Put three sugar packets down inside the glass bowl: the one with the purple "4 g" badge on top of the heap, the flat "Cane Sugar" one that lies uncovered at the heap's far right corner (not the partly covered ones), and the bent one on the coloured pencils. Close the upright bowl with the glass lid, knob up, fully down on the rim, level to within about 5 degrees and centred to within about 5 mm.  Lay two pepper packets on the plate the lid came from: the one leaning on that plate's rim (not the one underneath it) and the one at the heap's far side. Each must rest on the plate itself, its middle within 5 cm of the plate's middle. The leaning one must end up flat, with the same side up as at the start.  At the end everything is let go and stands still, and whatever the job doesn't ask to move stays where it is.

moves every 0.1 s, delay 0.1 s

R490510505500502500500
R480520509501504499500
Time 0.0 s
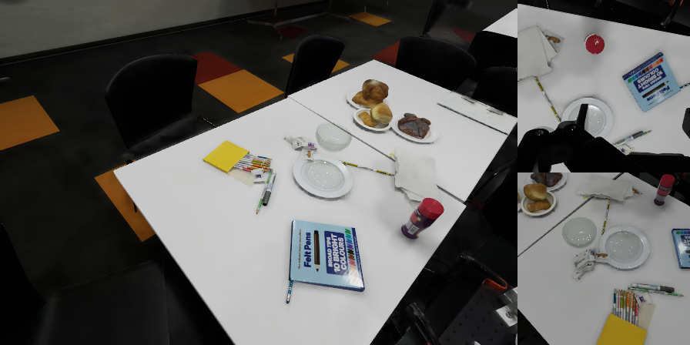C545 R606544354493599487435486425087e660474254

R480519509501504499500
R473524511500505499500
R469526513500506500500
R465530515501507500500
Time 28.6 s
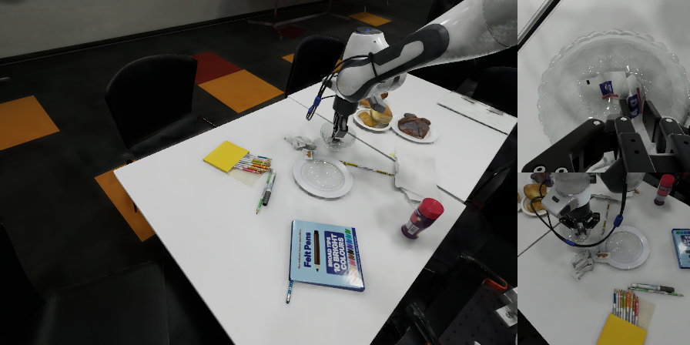C545 R577646436505600499489499401020e617519344

R490502508501499505490
R490502507500499505490
R491502507500499505514
R492502506500498504510
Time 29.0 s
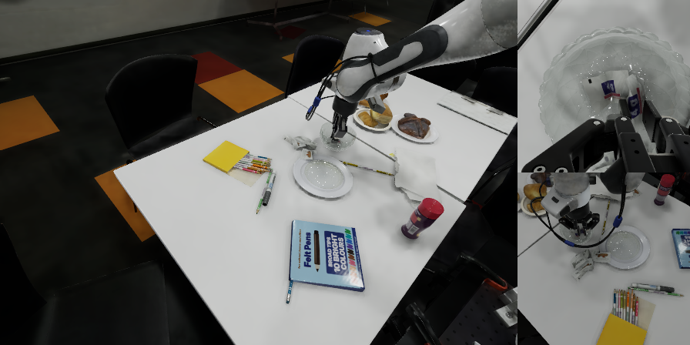C545 R576646437503600499489499401020e617520344

R494502504500499503510
R497502502
hold
hold
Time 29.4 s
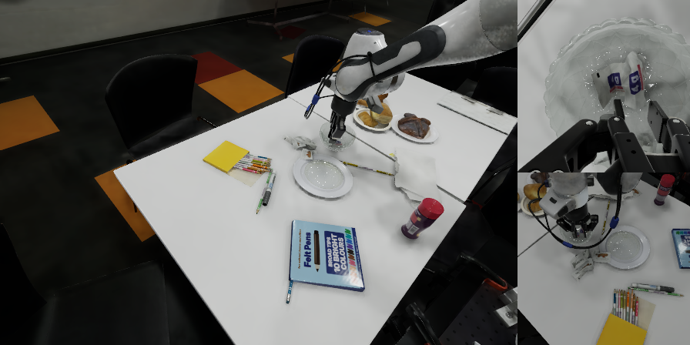C545 R575647438500600499490499401030e617521345

hold
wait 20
R502487500501502500500
R503475501502503501500
R503471501505511503500
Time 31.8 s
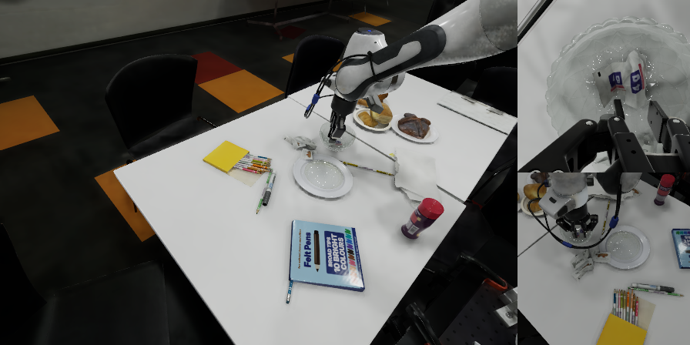C545 R575644439500600500489500401030e618519344

R503471501507518505500
R502476499509523507500
R501480497510525507500
R497483496510526508500
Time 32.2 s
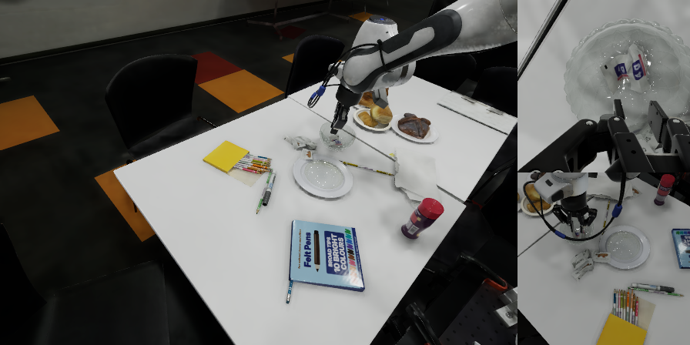C545 R575637441495599509471507404030e618513341

R493484496510526508500
R488487497510526508500
R485490498510526507500
R483495498511526507524
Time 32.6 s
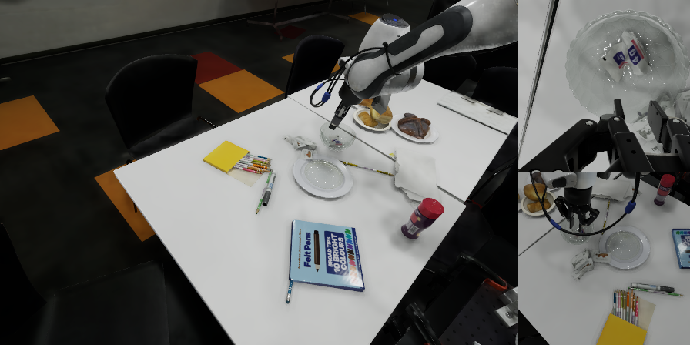C545 R572633441490597521448513416030e616508337

R481499499511526508524
R481502499511526508522
R481504500510526508514
R481504502511526508505
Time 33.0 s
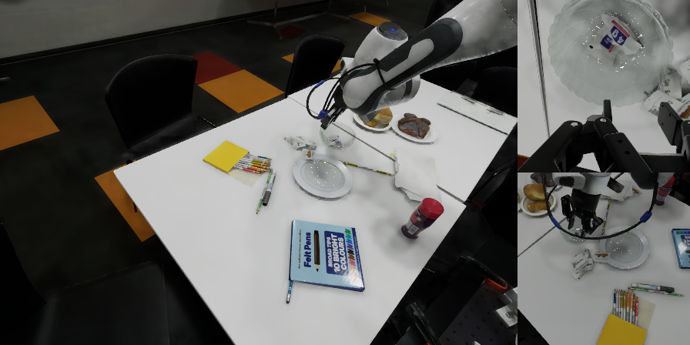C545 R567632441490594534427516434054e609507332

R480506504511526508500
R479508506512526508500
R478510507512526508500
R477511507512525508500
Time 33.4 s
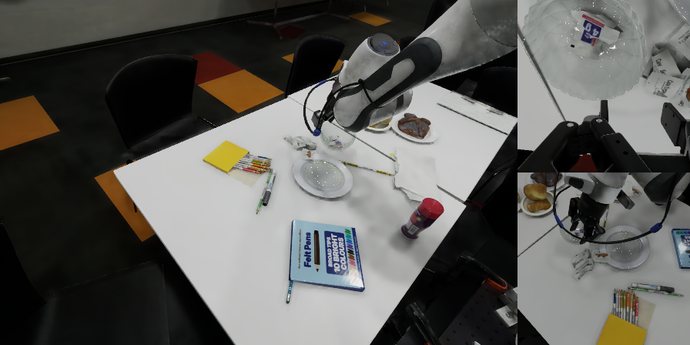C545 R562632440494589545411515458054e598509326

R477511508512524507500
R481509508510517505500
R481507510510515504500
R482506512509514504500
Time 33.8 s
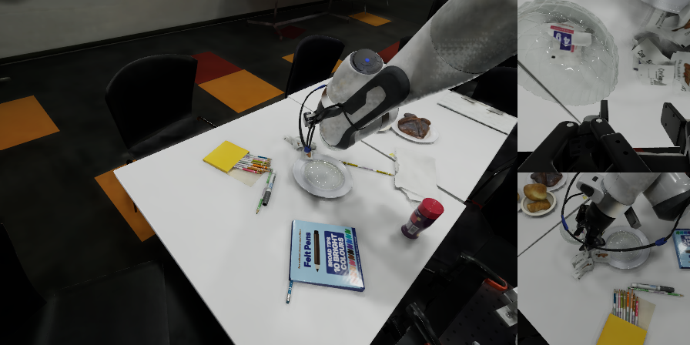C545 R558634440499585553403512479054e586515320

R482506513509514504500
R482506512508510503500
R481507510506505502500
R481508510504502500500
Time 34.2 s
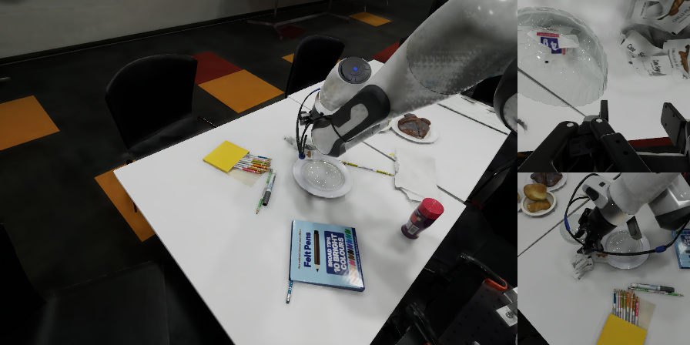C545 R556635441503581558401510492054e580520316

R481507510
R483506510
R485506508
R487506506
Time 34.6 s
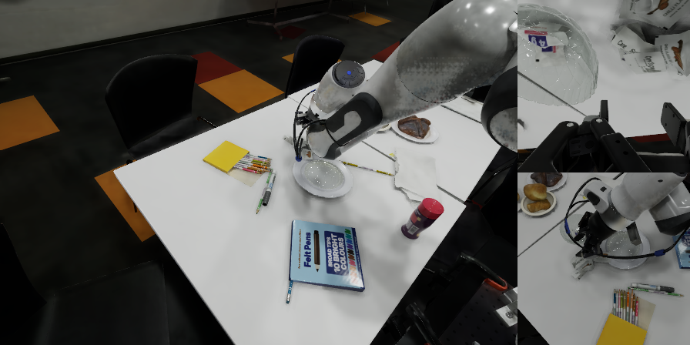C545 R554635442503580560401509493054e578522315

R489506505
R489506504
R490506504
R493504503
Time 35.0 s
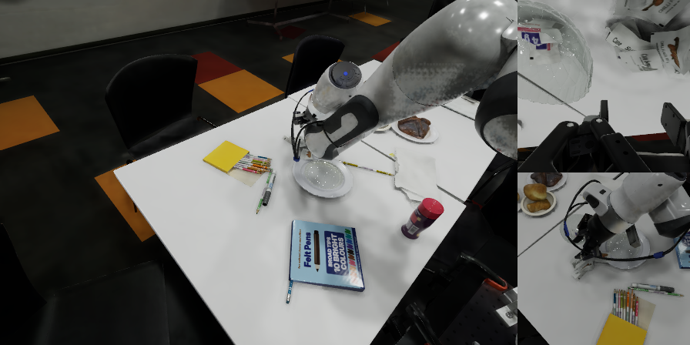C545 R552636443503580560401510492054e578524315

R497503502
hold
hold
R502498500
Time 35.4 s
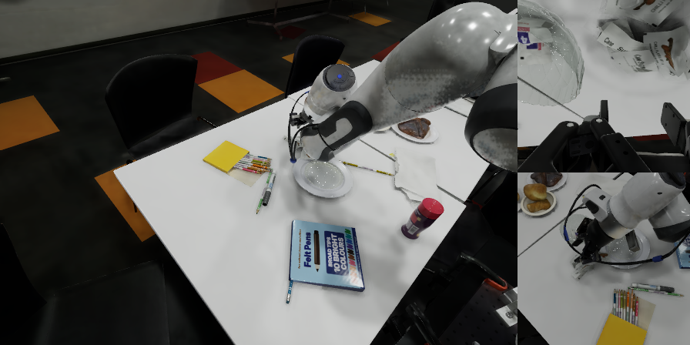C545 R551637443504580561401511492054e577526315

R501498499
R500499499
R500499498
R500499498
R500499498
R500499498
R500499498
R500499498
R500499498
R500499498
R500500498
R501500498
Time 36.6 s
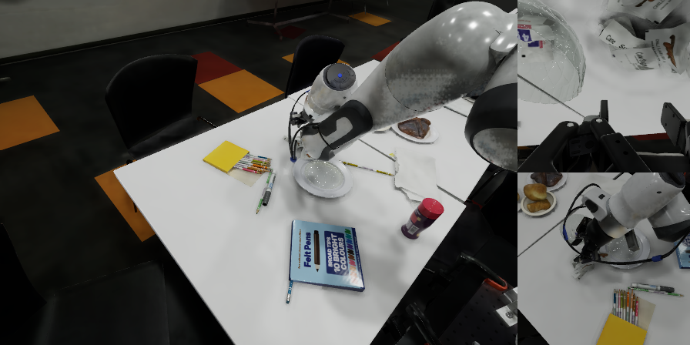C545 R551636444504579561401511493054e577526315

R501501498
R501501498
R501501498
hold
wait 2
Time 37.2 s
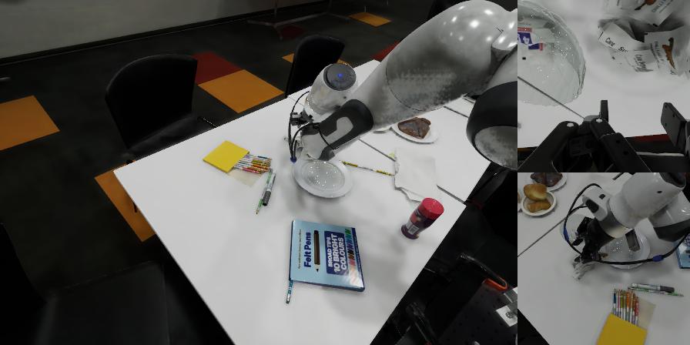C545 R551636443504580560401510493054e577526315

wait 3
R500508501
R500517500500500501500
R500524500
R501526501
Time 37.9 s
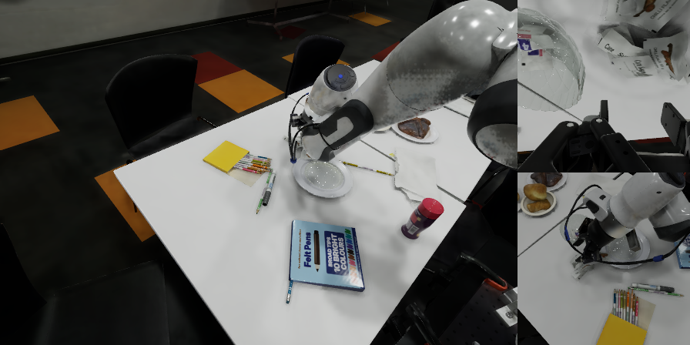C545 R551639442504581558401509493054e577526315

R501524504
R500522506503499501500
R498518507503499501500
R498516508503500501500
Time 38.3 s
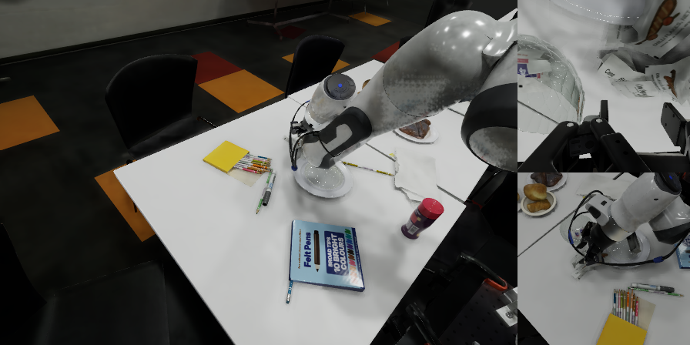C545 R552645440503582557401509493054e577528317

R497514508504500501500
R496513508504500501500
R496514508504500501500
R496513508503500501500
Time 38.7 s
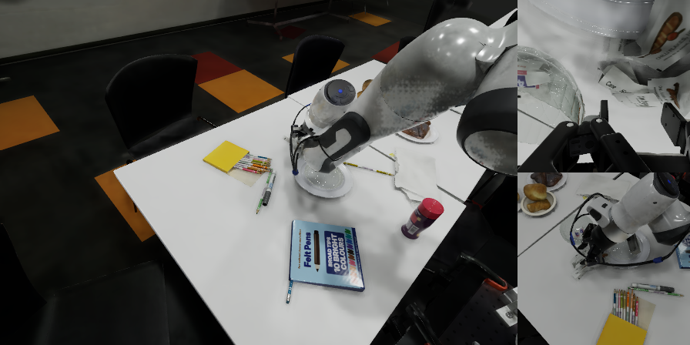C545 R553647440503582558401509492054e577530317

R496511509503500501500
R496508509503500501500
R496507510504500501500
R496506510504500501500
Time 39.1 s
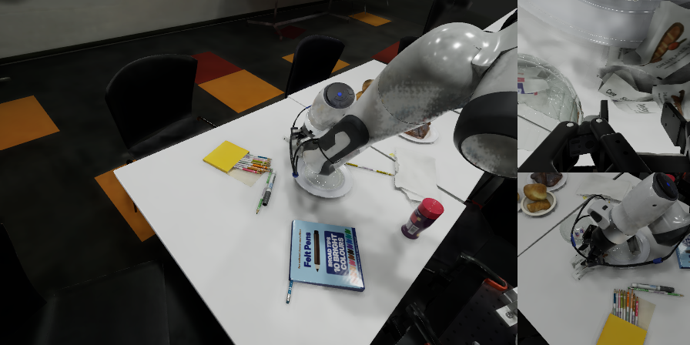C545 R553649439503582557401509492054e577531318

R496506509504500501500
R497506508503500501500
R498504507
R500502505
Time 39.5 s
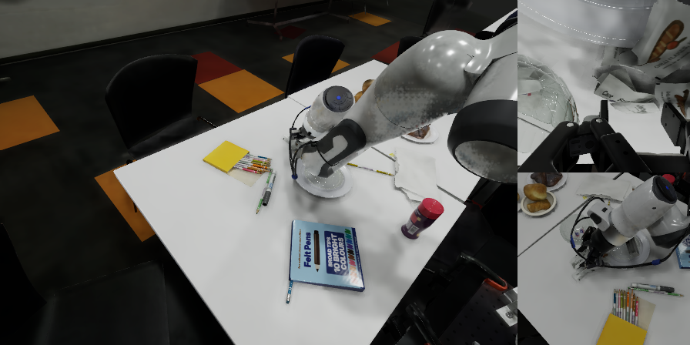C545 R552650441502580560401508492054e576533318

R500501502
hold
R502500499
R502500498
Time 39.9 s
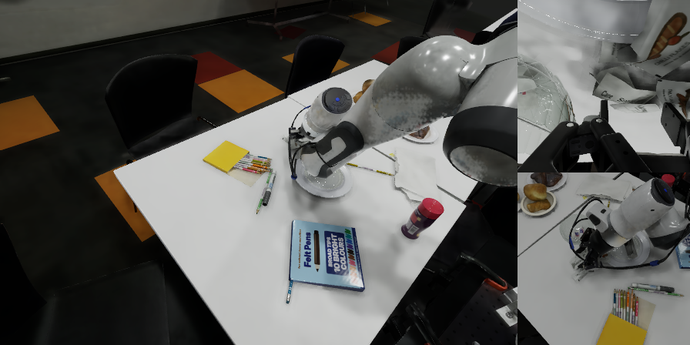C545 R552650442502580560401509492054e576534318

R502500498
R502500498
R502500498
R502500498
R502500498
R502500498
R502500498
R502500498
R502500498
R501500498
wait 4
R500500499500501500460
R500500499500501500460
R500500499500500500460
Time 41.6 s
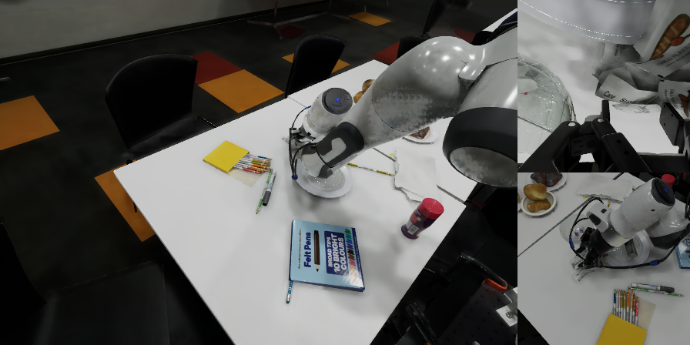C545 R552650442502580560401509493045e576534318

R500500500499500499460
R500500500499500500460
R500500500499500500460
R500489500
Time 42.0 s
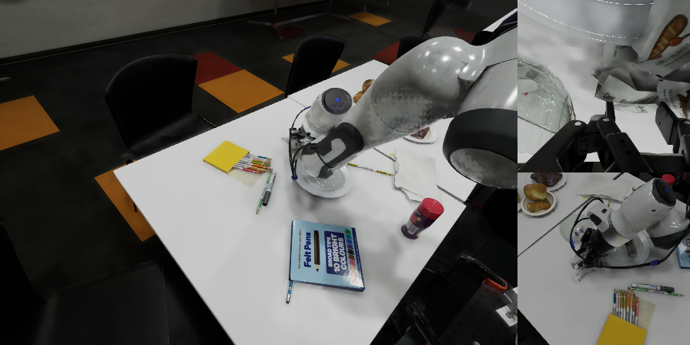C545 R552650442503580560401509493044e576533317

R499478500
R498462500
R496448499
R499440498498497500490
R503437496497494500490
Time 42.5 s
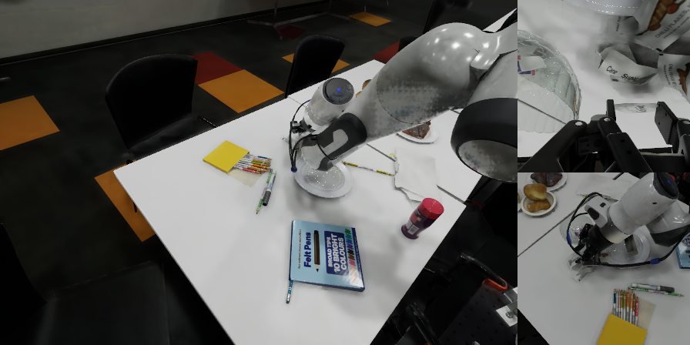C545 R552640443503580560401509494043e578528317

R518448496493489500490
R532460497490485501490
R530473497491486501490
R534479500491484503490
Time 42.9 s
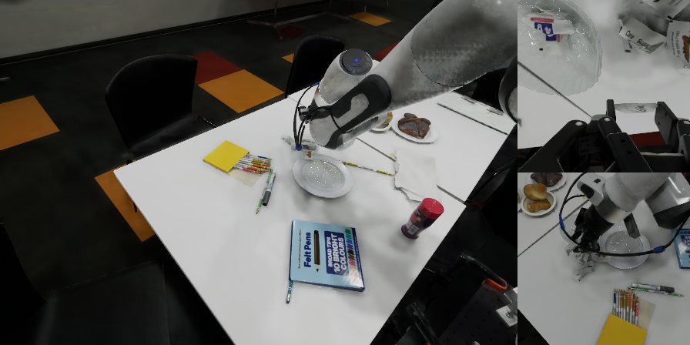C545 R559631443499584554401508485043e586515319

R534482500491483503490
R524486498493485503490
R529485500493484503490
R532485501492482502490
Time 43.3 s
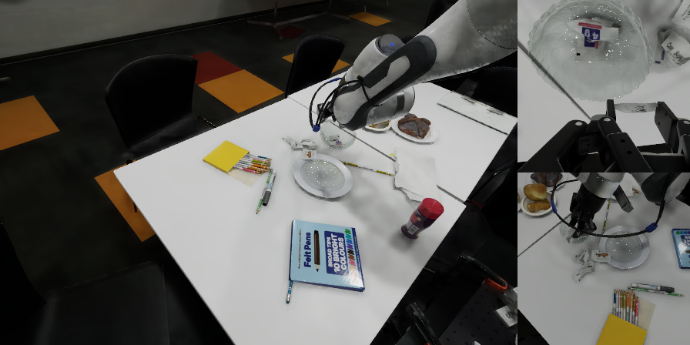C545 R570630443491589545404504473043e603507328

R525486500494484502490
R528494504497488502490
R525503504500492501490
R517507502501495501490
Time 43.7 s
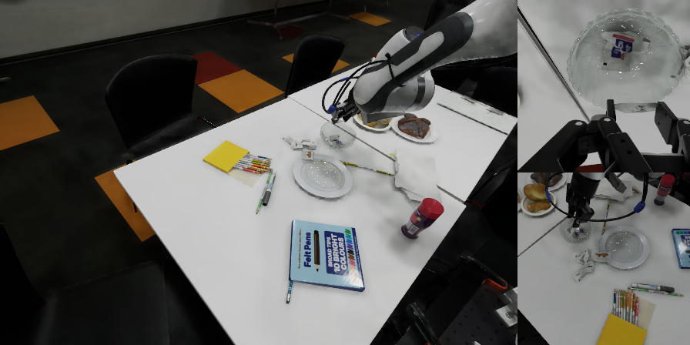C545 R579631443484592537407499462043e616504334

R508511502502496500490
R500513505503497500490
R496513508504497501490
R495512511505498501490
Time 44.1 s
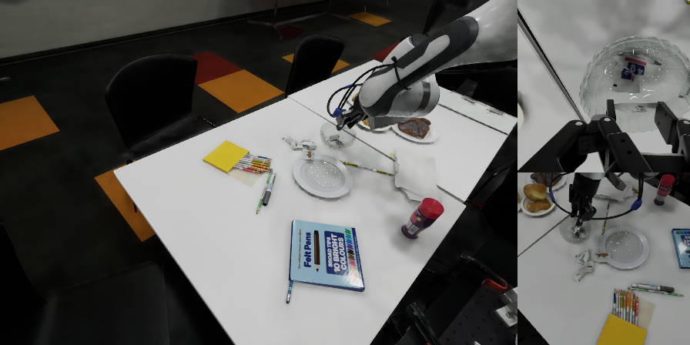C545 R582636440484593534408499461043e618505336

R496509513505498501490
R497506516506498501490
R497502517506498501490
R496501518506498501490
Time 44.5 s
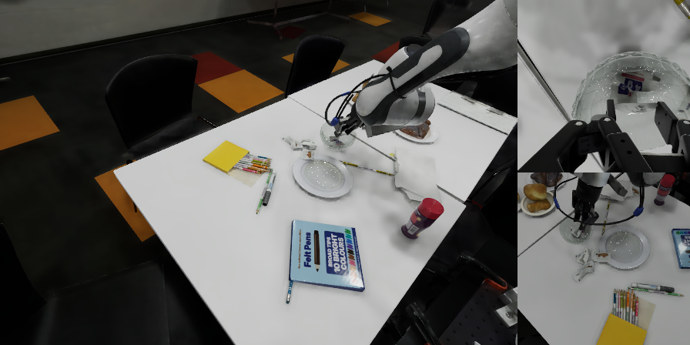C545 R582641439484593534408499461043e618507337

R496501518506498501490
R496502518505498501490
R496501517505498501490
R496498517505498501490
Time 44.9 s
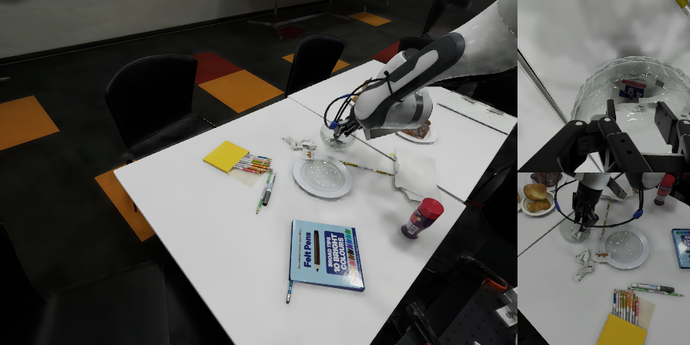C545 R582643439484593534408499461043e617509338

R496496517506498501490
R496494517506498502490
R496493517506498502490
R497493516505498501514
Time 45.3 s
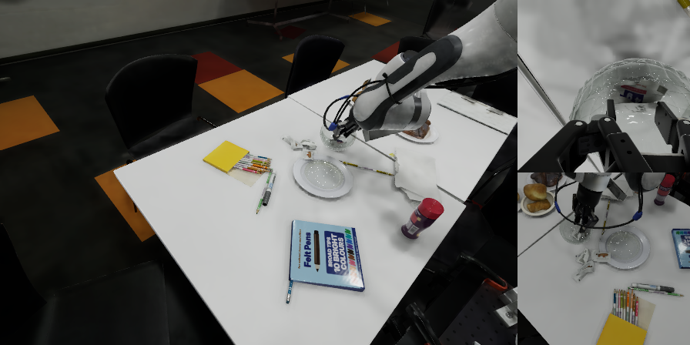C545 R581643440484592535408499460043e617510339

R499495514504499501511
R499497510503499500511
R499499505502500500506
hold
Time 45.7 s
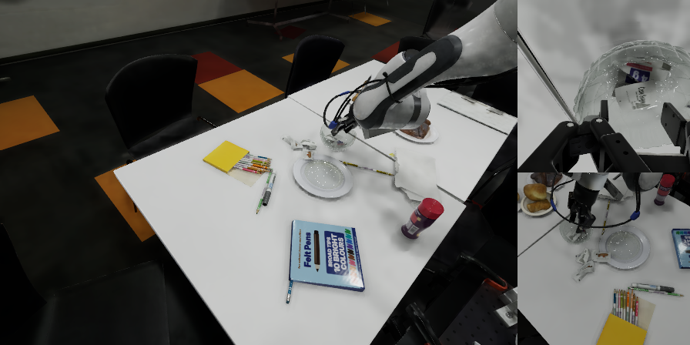C545 R581642443483591538409500459054e618511339

hold
hold
hold
hold
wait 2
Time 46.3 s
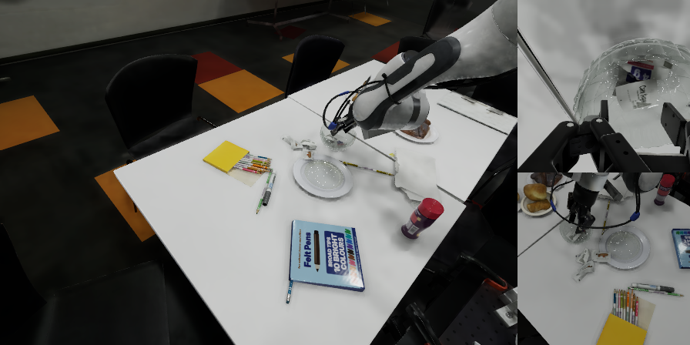C545 R581642443483591538409500459054e618511340

hold
hold
hold
R502499500
hold
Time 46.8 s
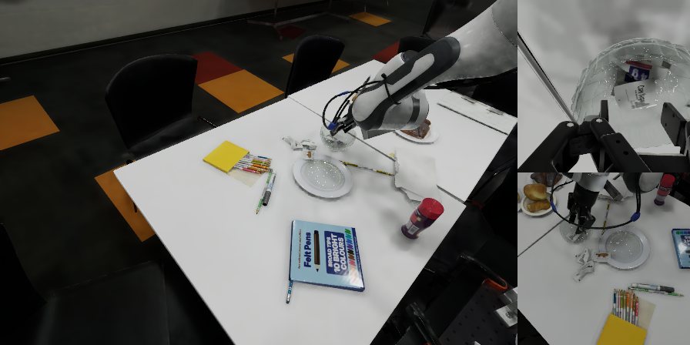C545 R580642443483591538409500459054e618511339

hold
hold
hold
R495499496
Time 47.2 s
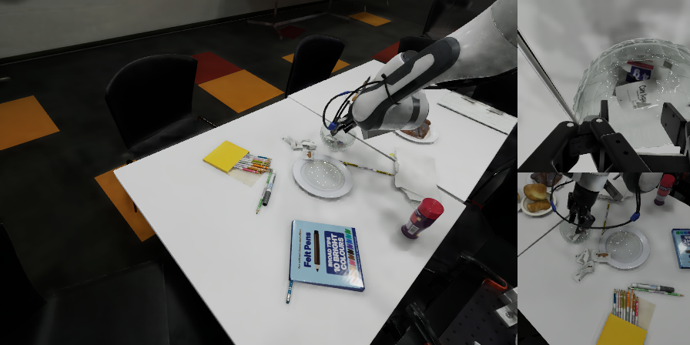C545 R581642443483591538409500460054e617511339

R490499493
R486499490
R485499490
R489499491
R493499492
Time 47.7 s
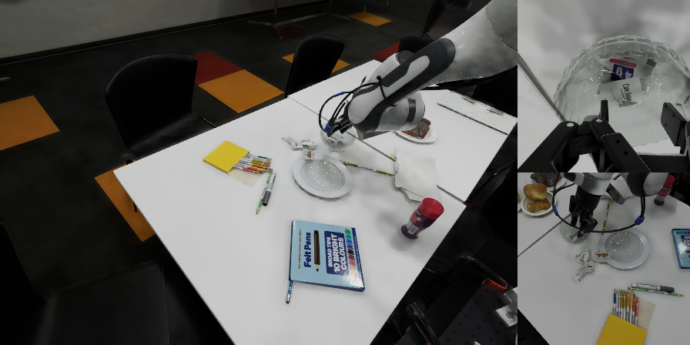C545 R576642442483591538409500459054e615511338

R495500492
R496500492
R495500491
R494500490
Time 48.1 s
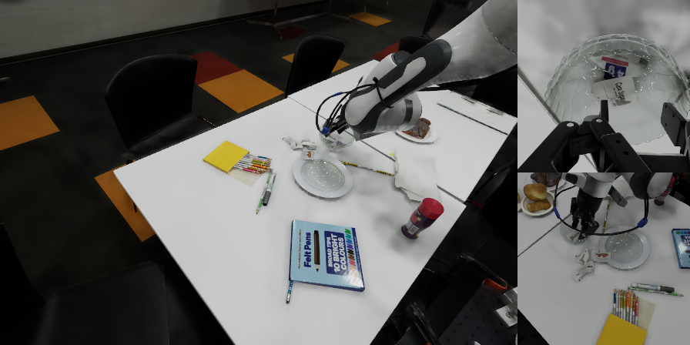C545 R574642441483591538409501459054e613511338

R495500491
R497500492
R500500493
R501500494
